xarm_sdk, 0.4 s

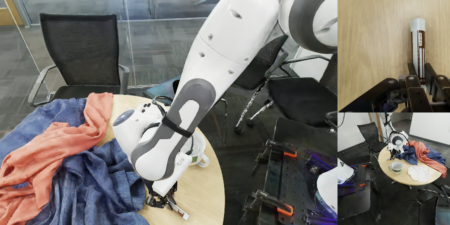R 455 195 17, -45 10 -89, 21 98 1, 15. Camera 349 462 723, 29 -65 -71, -91 -42 1
arm.set_servo_cartesian([454.6, 195.4, 17.3, 179.6, -27.7, 167.9])
arm.set_gripper_position(147)

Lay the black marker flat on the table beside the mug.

arm.set_servo_cartesian([464.2, 193.2, 15.7, 180.0, -27.7, 168.2])
arm.set_gripper_position(2)
